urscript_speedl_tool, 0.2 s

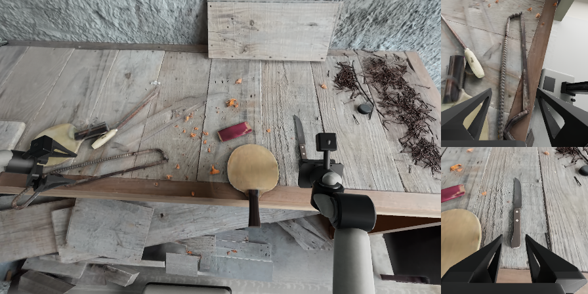R 238 578 263, 1 70 71, 100 1 -2, 41. L -442 575 254, 65 74 17, 26 0 -97, 83. Base. Camera 624, -2 88 48, 100 2 0

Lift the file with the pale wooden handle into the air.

speedl(in_tool([0.027, -0.006, -0.031, 0.02, -0.02, 0.01]), a=5) # right
rq_move(136) # right
speedl(in_tool([0.000, 0.000, 0.000, 0.00, 0.00, 0.00]), a=5) # left
rq_move(17) # left
set_base([0.000, 0.000, 0.00])
